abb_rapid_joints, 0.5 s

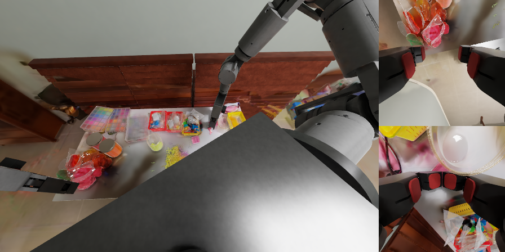R joints 21 68 101 97 125 -23 0, 446 -434 0, 0 0 -100, -57 82 0, 1. L joints -156 -65 139 -112 -79 126 -33, 448 370 216, 0 1 -100, -71 -70 -1, 106. Torso joints 526. Base. Head -32 58. Camera 131 -31 735, 45 -28 -85, -53 -85 0
T_ROB_R: MoveAbsJ [20.7,68.3,101.4,96.5,125.4,-22.6,0.5], vmax, fine, tool0;
T_ROB_R: g_MoveTo 1.4;
T_ROB_L: MoveAbsJ [-156.2,-65.2,138.8,-112.2,-78.5,126.3,-33.2], vmax, fine, tool0;
T_ROB_L: g_MoveTo 106.0;
Set_torso [526.0];
Set_base [0.0,0.0,0.0];
Set_head [-31.9,57.8];

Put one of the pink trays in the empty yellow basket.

T_ROB_R: MoveAbsJ [20.1,68.6,101.2,96.3,125.3,-21.9,0.7], vmax, fine, tool0;
T_ROB_R: g_MoveTo 0.0;
Set_head [-31.8,57.8];
